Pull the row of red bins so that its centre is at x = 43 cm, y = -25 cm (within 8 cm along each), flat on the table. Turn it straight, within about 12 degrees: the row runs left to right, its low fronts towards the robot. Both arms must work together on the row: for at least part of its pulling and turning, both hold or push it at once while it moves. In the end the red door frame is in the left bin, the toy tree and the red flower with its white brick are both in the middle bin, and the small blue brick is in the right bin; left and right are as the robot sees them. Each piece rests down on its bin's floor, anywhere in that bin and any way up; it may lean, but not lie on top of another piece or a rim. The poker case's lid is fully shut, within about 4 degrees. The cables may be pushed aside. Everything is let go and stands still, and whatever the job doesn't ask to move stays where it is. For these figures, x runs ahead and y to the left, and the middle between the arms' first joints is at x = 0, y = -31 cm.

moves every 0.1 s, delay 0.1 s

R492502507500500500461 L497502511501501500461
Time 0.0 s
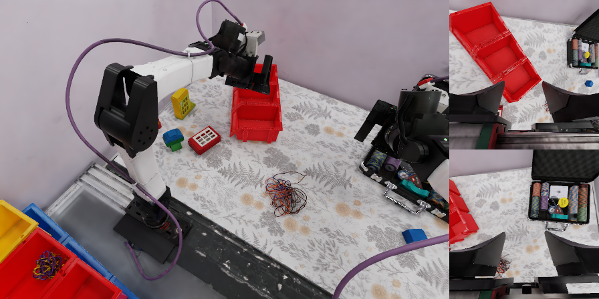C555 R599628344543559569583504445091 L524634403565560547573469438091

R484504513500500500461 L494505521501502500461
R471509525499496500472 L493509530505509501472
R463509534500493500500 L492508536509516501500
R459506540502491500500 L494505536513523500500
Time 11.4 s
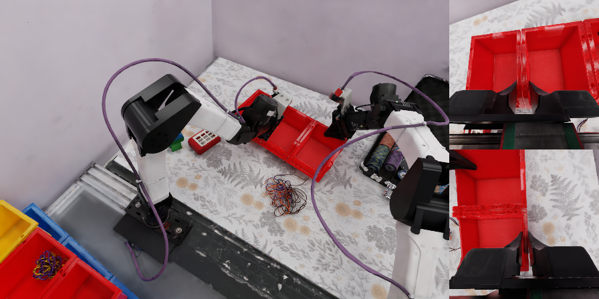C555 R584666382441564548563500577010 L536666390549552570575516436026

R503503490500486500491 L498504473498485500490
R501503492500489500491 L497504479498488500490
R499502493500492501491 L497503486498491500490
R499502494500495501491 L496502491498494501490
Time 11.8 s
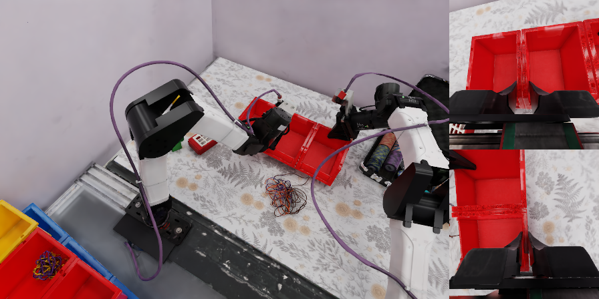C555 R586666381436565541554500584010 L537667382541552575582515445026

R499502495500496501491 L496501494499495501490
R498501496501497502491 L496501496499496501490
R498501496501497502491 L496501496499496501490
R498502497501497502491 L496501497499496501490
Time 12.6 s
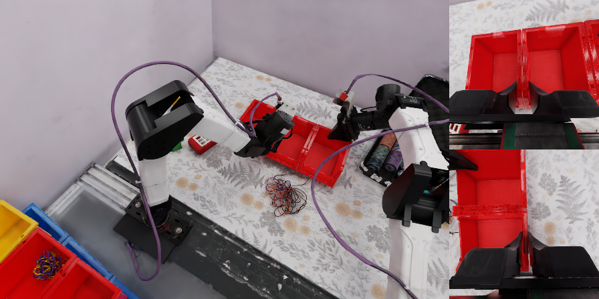C555 R585666380434564540551500586010 L537667380538553576585513448026

R500502499 L498501501
R500502499 L498501501
R500502499 L498501501
R500502499 L498501501
L498501501
R500502499 L498501501
R500502499 L498501501
R500502499 L498501501
L498501501
L498501501
R500502499
R500501499500500500540 L500501500500500501540
R500501499500500500540 L500500500500500500540
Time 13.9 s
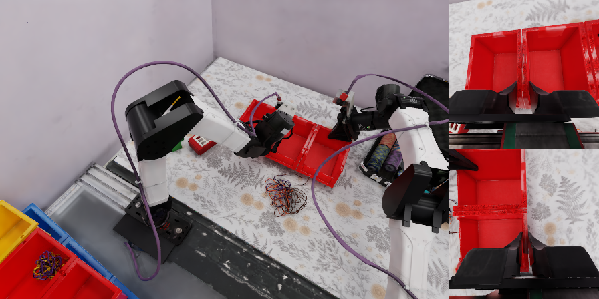C555 R585666380434564539551500586012 L537667380538553576585513449026

R500486500503501500540 L501491500500500500540
R501462504509502500522 L507477502501499495530
R504440499507509499518 L510458501498500495526
R507422495504517498510 L514440501495501495517
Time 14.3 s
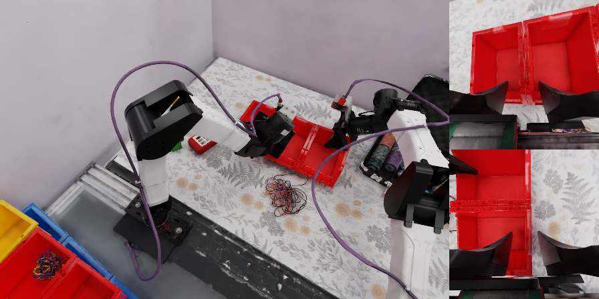C555 R585668378433564538549501587062 L534668379534557575583520447081

R518428479500524497500 L500439502490503497500
R529446462496529496500 L485452499484505500500
R538473446492531496500 L460478498479507505500
R547487444493533495500 L448495497477508508500
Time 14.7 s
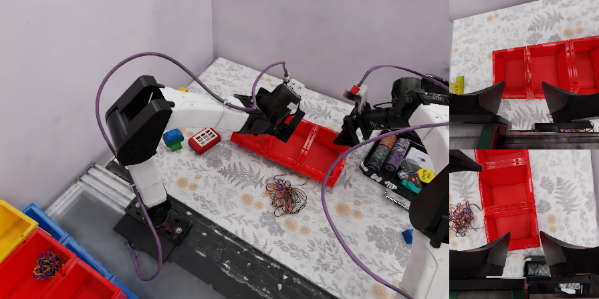C555 R586651367441566546562501579068 L533649382536560572582517445090

R550495446494532495500 L446503494476509508500
R548497446494531495500 L449502492477510506500
R547496447495530494500 L452499493479511503500
R546496445495530494500 L453498495480511502500
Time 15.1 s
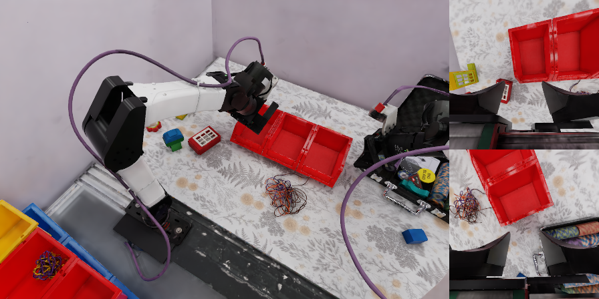C555 R598652346456573552580506560068 L513649383528577557578516440090

R545498442494530494500 L454500496480511502500
R546499441494529494500 L456502497480512502500
R546500439493529494500 L462506497481512501500
R545502438493529495500 L467510497481511501500
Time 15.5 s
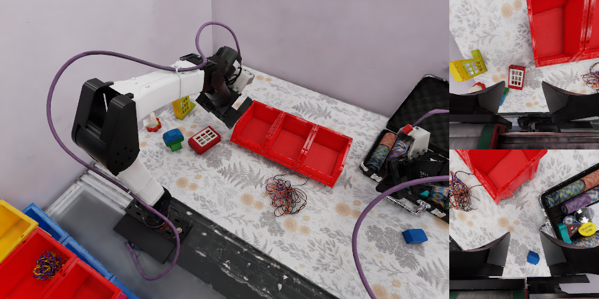C555 R609653326472578556592505539068 L493649385523588541574512433090

R542504439492528495500 L477516498484510500500
R539506440491528496500 L485520500486508499500
R533508448491525497500 L493522501490506496500
R527509454491522498500 L499521503494504494500
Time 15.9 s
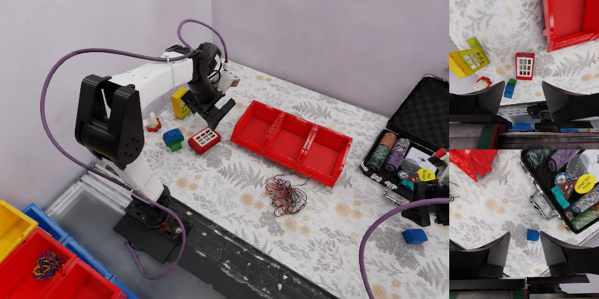C555 R621655307490582556599502516068 L482652385520594527568507427090

R520510464492518499500 L505521503496502493500
R516509472494515499500 L508523502497501494500
R512508480495511499500 L511521504497500493500
R510507486497509499500 L513519506498499493500
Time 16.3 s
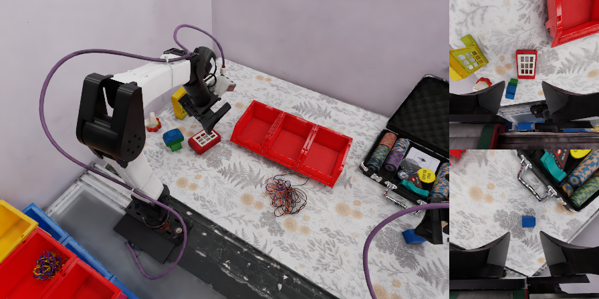C555 R626658297497586552600501503068 L479656384520595524565506424090

R509505492498507499500 L513517506498498493500
R508504496499506499500 L512516505498498493500
R509501499500505498500 L512513504498498493500
R509499500500505498500 L512512503497498493500
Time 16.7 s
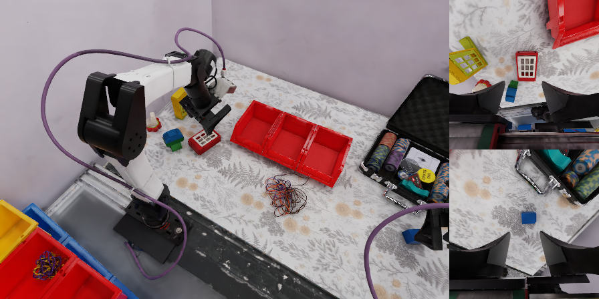C555 R626661294498587550600503500068 L479658385520595524565506424090

R509499500500505498500 L511511503497498493500
R508499500499505498500 L511511502497498493500
R508499500499505498500 L511511502497498493500
R507499500499505498500 L510509502497498494500
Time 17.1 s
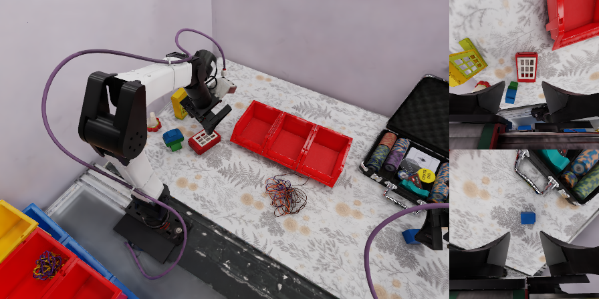C555 R627661294499586550600502500068 L480659386521595524565505424090

R505499500500504499500 L507506501498497496500
R504499500500503500500 L505502501499497497500
R502499500 L502499500
hold
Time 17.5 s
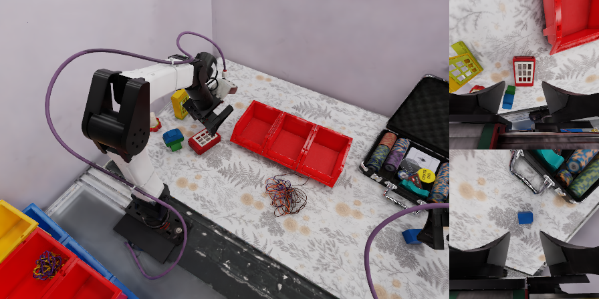C555 R629661294501587550600500497068 L483661386525594522566500425090

hold
L498499499
L498499499
L498499499
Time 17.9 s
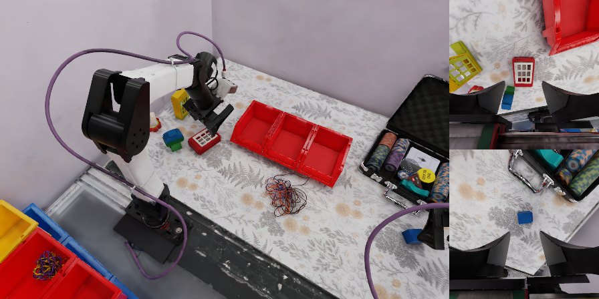C555 R629661294502587550600500496068 L483661386526594522567499426090

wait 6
R500510505500498500500 L501511501
R500521508500497500500 L503522503
R501531510500496500500 L504531505501501501500
R500536511500495500500 L507535510
R497534508500495500500 L508532512503501500500
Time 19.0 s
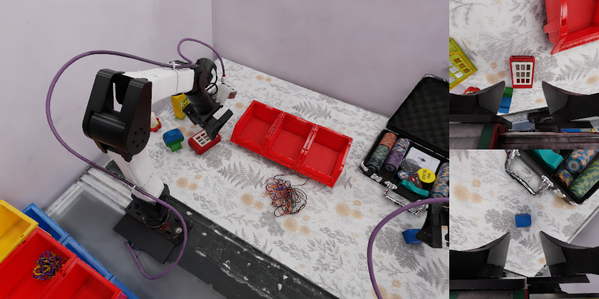C555 R630665296501587549600501496068 L482666384525595520567498426090

R497529508501495499500 L509527513504501500500
R497522507502495498500 L508519513504501499500
R497518506502495499500 L507514513504501499500
R495516504501496499500 L507512510503501500500
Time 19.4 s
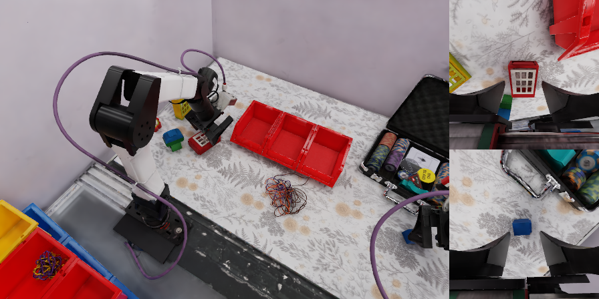C555 R631672298500587549600501498068 L483674386525595521567499426090

R494515503500496500500 L506511507
R492512501500496501500 L505509506
R492511500500497501500 L505508505
R492509499 L504506504
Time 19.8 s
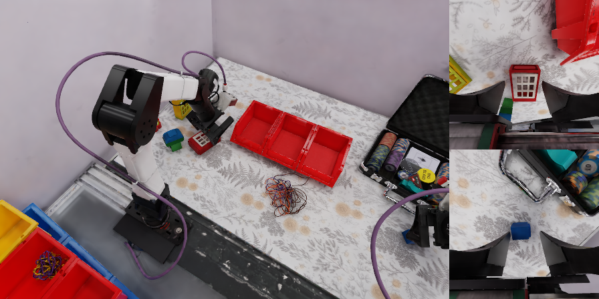C555 R631674299500587550600500500068 L483676387525594522567499426090

R492508499 L504506503
R491509498 L504505503
R491509497500497501500 L504505503
R492507498 L504505502
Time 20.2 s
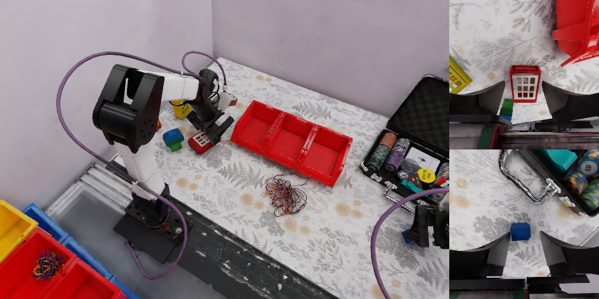C555 R631675299500587550600499500068 L483676388525594522567500426090

R495503500 L503503502
R499499502 L502501501
hold
hold
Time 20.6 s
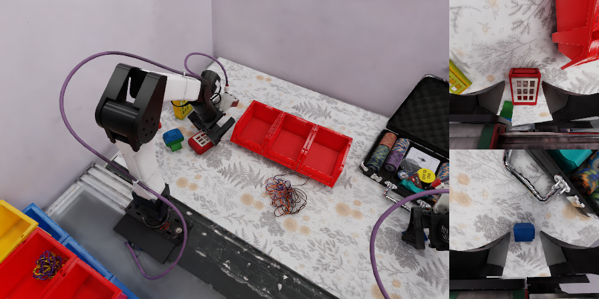C555 R630676299499587550600500502068 L484677388525594522566501425090

hold
hold
R500500499499501500460 L500500499500500500460
R500499499499501500460 L500500499500500500460
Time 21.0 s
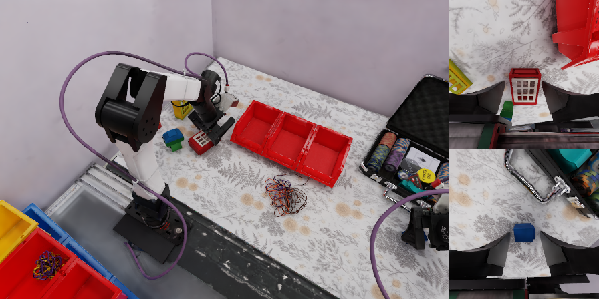C555 R629676299499587550600500503062 L484677388525594523566501425085

R500499499500501500460 L500499499500500500460
R500500499499501500463 L500499499500500500460
R500500499499501500463 L500499500500500500460
R500500499499500500463 L500499500500500500460
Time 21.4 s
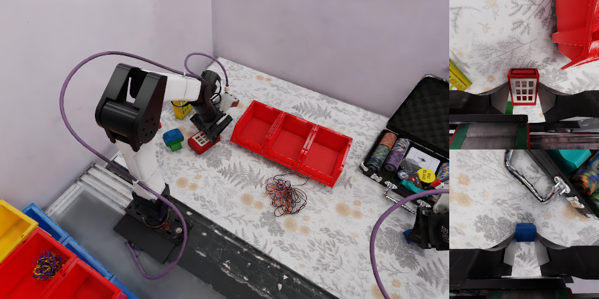C555 R630676299499586550600500503038 L484677388525594523566501425064

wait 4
R495490504499501500490 L500488500
R491479510500502500490 L500478500
R479467524500507501490 L500458500
R473454538501512500490 L501439502
R469449548502516499490 L508424505503500498490
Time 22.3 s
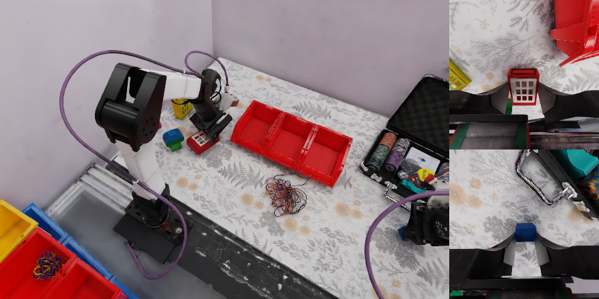C555 R624673302497588548600501503038 L484674387524595520566500425064

R467451550502519500490 L512420503
R467456547501522501490 L521428500501498498490
R468459545500524501490 L527437498500496499490
R468462546500524502490 L537449499502493497490
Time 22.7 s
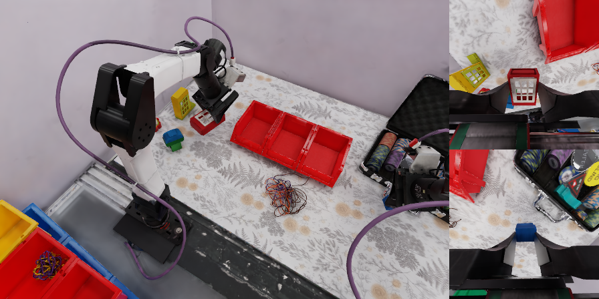C555 R612658319503586551600500494038 L490651392527593526566502425064

R468467546498524502490 L545461503503490496490
R469469545498524502490 L551475507503488495490
R469468545498524501490 L555482512504486495490
R468470545498525501490 L558487517506485493490
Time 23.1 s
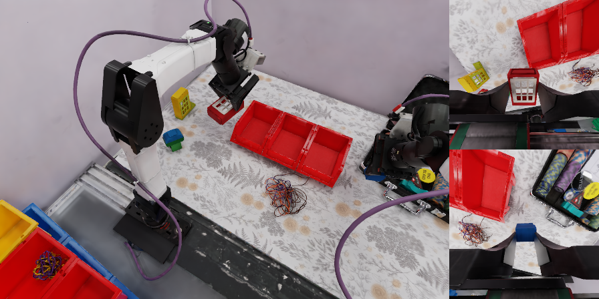C555 R598647336509586550598502480038 L506639392530590531569502428064

R467474545498526500490 L560490519508484492490
R468492545497526500490 L557503521511483491490
R469509543497526500490 L555513524514482489490
R478537531496521499490 L537530523514483489490
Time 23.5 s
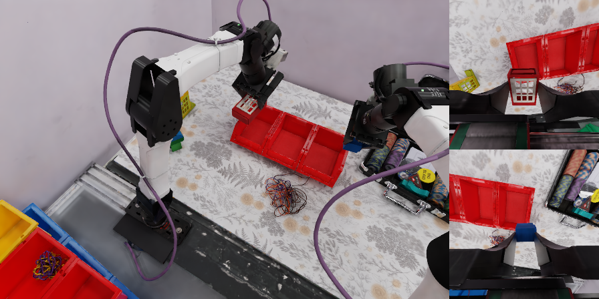C555 R585639353516586549593503464038 L523640393531587538576501435064

R488556522497516498490 L521543521514484489490
R499562512499512498490 L509546520512487491490
R505561512502508498490 L508534520512489490490
R508552515505507498490 L512514524513492489490
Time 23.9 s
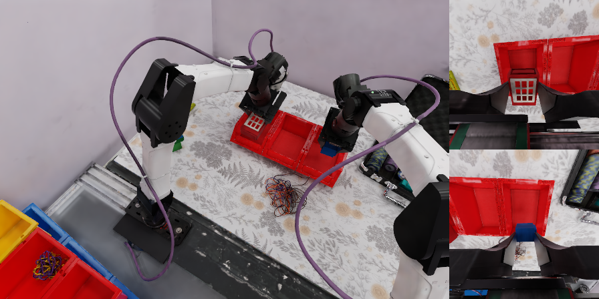C555 R577655357520590539589500454038 L527659393527585544583503445064

R507544518507505498490 L514507523512495489490
R507533519508504497490 L512504519510497492490
R507526518507504497490 L509505516508498494490
R507520516506503497490 L507505514507498496490
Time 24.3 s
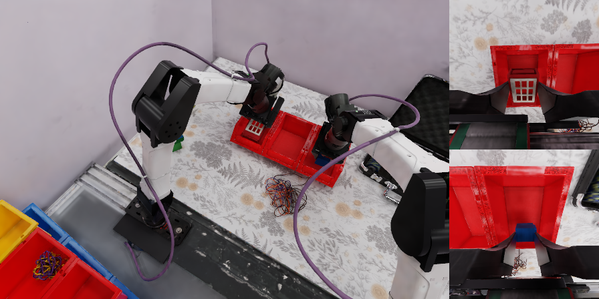C555 R577668357521590539588500452038 L529665395530581551585500448064

R508517513505503497490 L506506512505498497490
R507515510504503498490 L505506510504498498490
R507513508503503497490 L504505509504498498490
R507510507503503497490 L503502509504498498490
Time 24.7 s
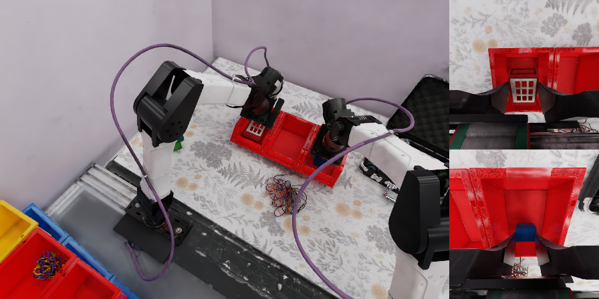C555 R577672359521589541587502452038 L530667396532579552586500448064

R507509506503503497490 L503500508504499498490
R508508505502503497490 L503499508503499499490
R508506506502503498490 L503498508503499499490
R508505506502503498490 L502499508503499499490
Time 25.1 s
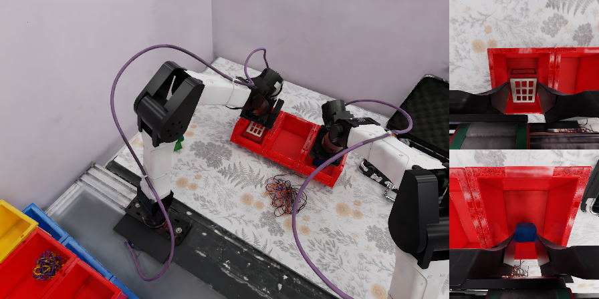C555 R577673359521588542587502452038 L530668396532579553586500449064

R507505506502503498490 L502498507503499499490
R506505505502503498490 L502497506
R505503504501502498490 L501498504
R504502502 L500499502
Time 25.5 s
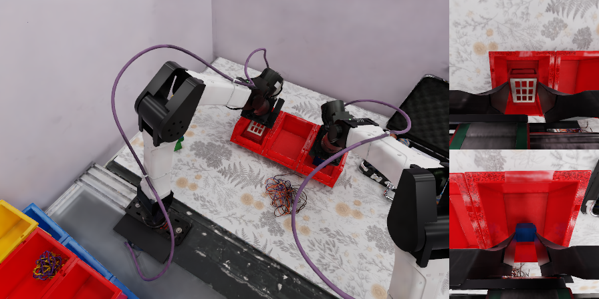C555 R578674360523588543587501450038 L530667398532577555586500449064

R503500500
R502499500
hold
hold
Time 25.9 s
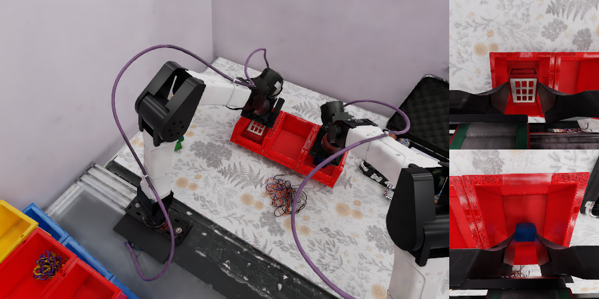C555 R579675361524587543586500450038 L531667398532577555586500450064

R500500500500500500514 L500500500500500500514
R499500500500500500507 L500500500500500500507
R499486500500500500506 L499490500500500500506
R497472500 L499481498
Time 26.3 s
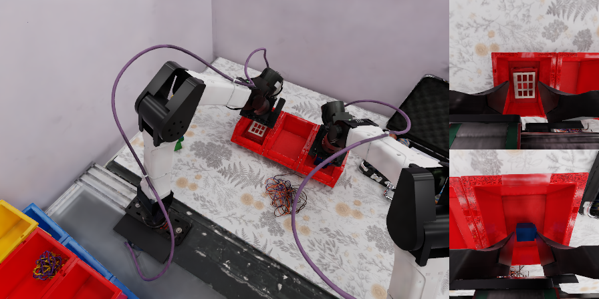C555 R579675361525587542586500449046 L530667398532577556586501450071

R497451500499496495500 L490465498
R498432500499493490500 L482449499
R506428497498489483500 L466444498501504502500
R515433491495487478500 L452443498501509504500
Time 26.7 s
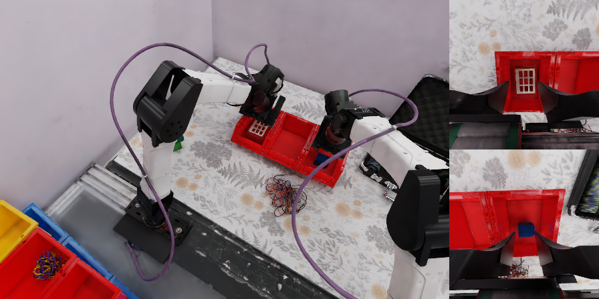C555 R580664363528585544586498450044 L528663398530578555586502450070

R528446485492485474500 L441456497501512507500
R540451485492484472500 L435471494500515510500
R551456487493483472500 L435487489498517512500
R558454489495482472500 L434499485497518513500
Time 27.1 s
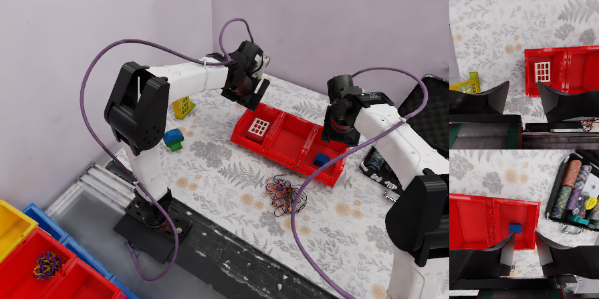C555 R587653363540581543589476462044 L512649402529577557584508446070

R567454491497483471500 L435503485496518512500
R569456494498483471500 L436503486497518511500
R567458499499482471500 L438501487498518510500
R565459503499481471500 L440500487499519509500
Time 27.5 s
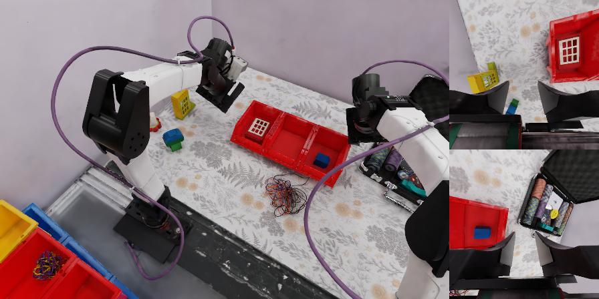C555 R606647359552573544585453477044 L491650401525581553576518437070

R564458504500481471500 L441501486498519509500
R565456506501480471500 L442501487498519508500
R564453507502480470500 L443502487498519508500
R564451508502480470500 L444503486498520508500
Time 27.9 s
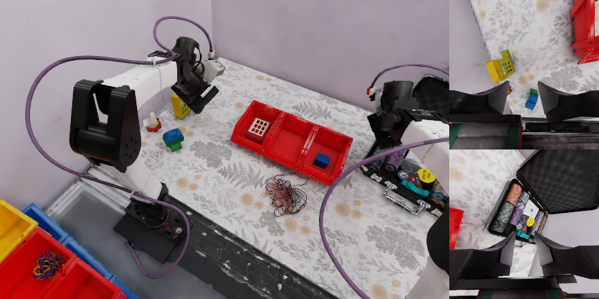C555 R627644357561563548574433492044 L470650402521584550567525430070

R561451510502479471500 L445503485498520508500
R559451512502478471500 L447503486498521508500
R557451513502477471500 L451504486498520507500
R556450514502477470500 L455505487498520506500
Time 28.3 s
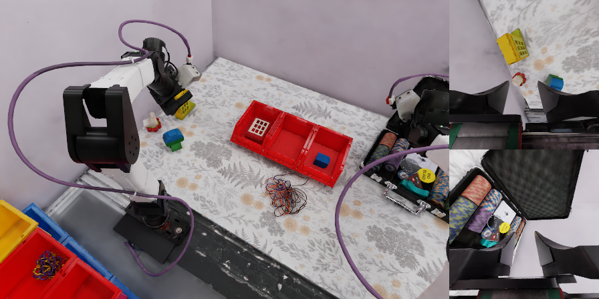C555 R648639355568550554557418505044 L449651401517586548556531423070

R552450516503477471500 L464506489497519505500
R547453517503477472500 L471507491497518504500
R537463519502479475500 L480508494497516502500
R529474520500481478500 L485506497498514501500
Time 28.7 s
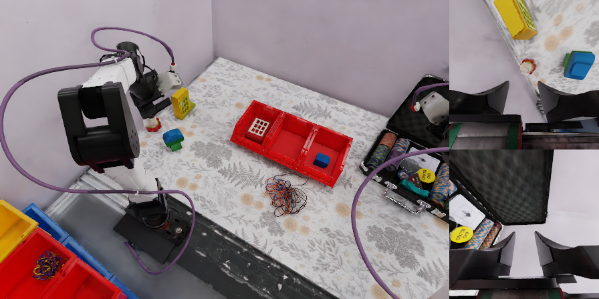C555 R668629355569534563535407512044 L434653400514588545544535417070

R519483522499484484500 L491503499499511499500
R514483522500486488500 L495503500500509497500
R510477521502489491500 L500503500500507496500
R508470520505491492500 L502503500500505495500
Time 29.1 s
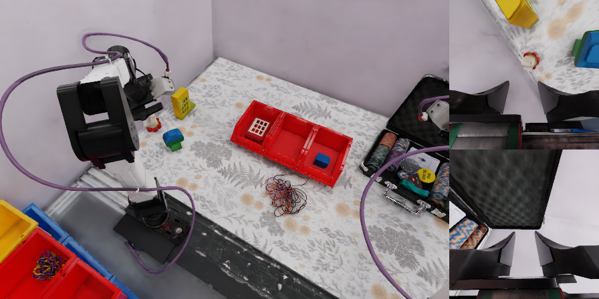C555 R676631356566530568523405520044 L428655400514589542536535414070

R505471518506493494500 L505503500500504495500
R502477517505494495500 L507503501500503495500
R500481515504494496500 L507502500500503495500
R499483513504495496500 L508502499500502494500
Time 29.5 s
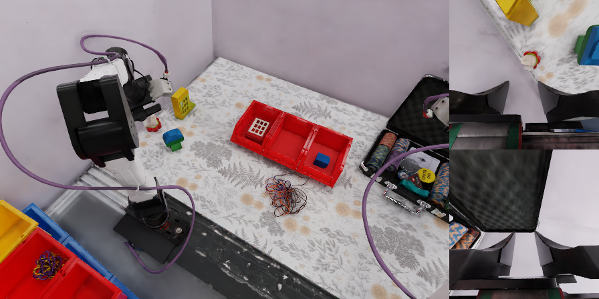C555 R679628359566527570519404520044 L427656400515590542534535413070

R498482511504495496500 L508501499500502494500
R498481510504495496500 L508501498500502494500
R498481510504495497500 L508501498500502494500
R498481510504495497500 L508502498500502494500
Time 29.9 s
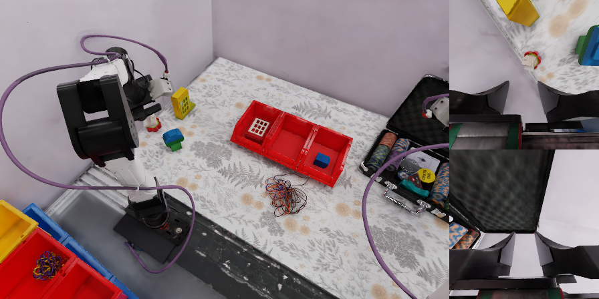C555 R679628359565528571519404520044 L427656401515589542534536413070

R498482509504496497500 L507502497499502495500
R499488506503497498500 L505502497499501497500
R499495503 L504502497
L502502496
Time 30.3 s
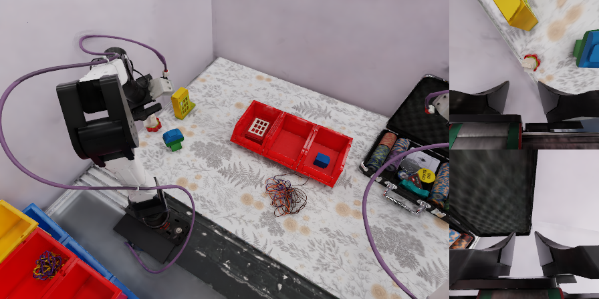C555 R679624362563523574516403517044 L428656401519588543534535413070

L502502496
L501502497
L501501498
L500501498
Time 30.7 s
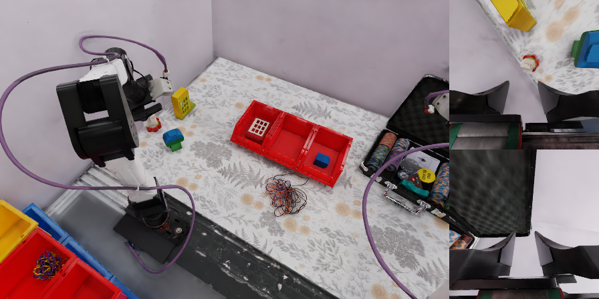C555 R678623362563523575516403517044 L429656400520588542535534413070

hold
hold
R508501509500501500506 L501506501
R515502518500501500506 L501511502500501500500
R520505525500501500505 L502519505
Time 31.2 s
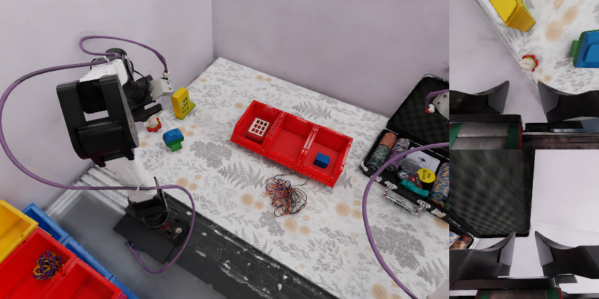C555 R679622364563522575515402516047 L429657400520589541535533412070

R520514524497501502500 L500523510501501501500
R515524517495501503500 L501524513
R511529512495501503500 L501521515503502501500
R502533502495501503500 L502517515504502501500
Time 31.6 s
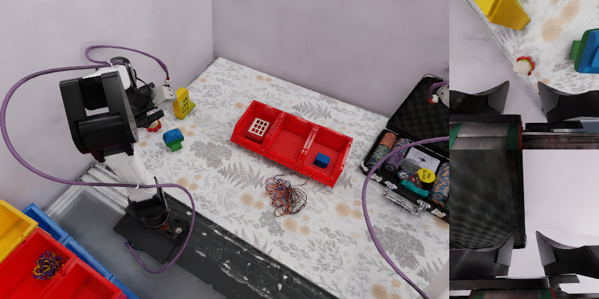C555 R686623372564518575513402513050 L429665399521590538535530411070

R497534496496500503500 L502514515505502502500
R486522482498500501500 L502512514505502501500
R475513470 L502510513504502501500
R466509459499501501500 L501508513504502501500
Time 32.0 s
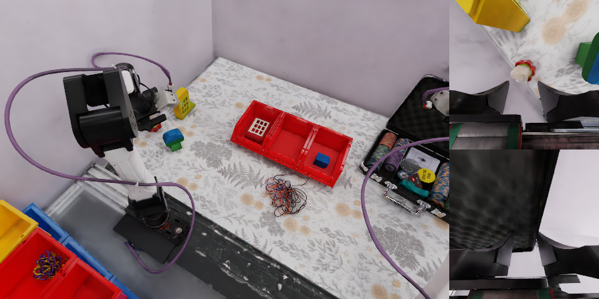C555 R686628371563517575512402513051 L430670401521590539534531411070

R461510454497501502500 L502507512503502501500
R461514454498502502500 L502506510503502501500
R461517454498502501500 L503505509503502501500
R462515453499502501500 L502504508503502501500
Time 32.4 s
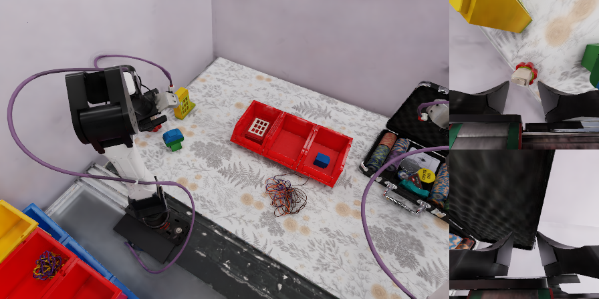C555 R675626359563514576509401510051 L430673403521589539533531411070

R463512453500503500500 L503503507503502501500
R463509454501503500500 L502503507502502501500
R463504455503503498500 L503503507
R465510457504502497500 L502502507
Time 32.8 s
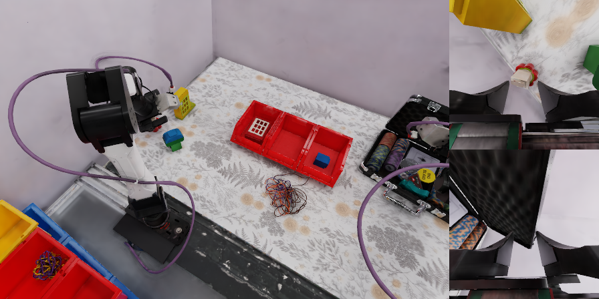C555 R665630346564513576508401510051 L430674403521589540533532411070

R467515460506502496500 L502501507
R472523467506501497500 L501500507503501501500
R475529473504501498500 L501499507503501501500
R481525480502501500500 L501499506
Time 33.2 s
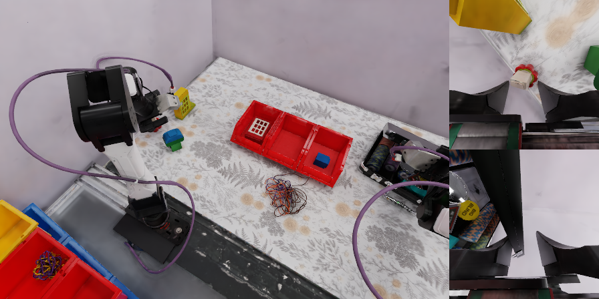C555 R656641335564515575509401512051 L430675403521589540533532411070

R484527484500502502500 L502499505
R486532486495502506500 L502500504
R487537487491502510500 L501500503
R487537487489501512500
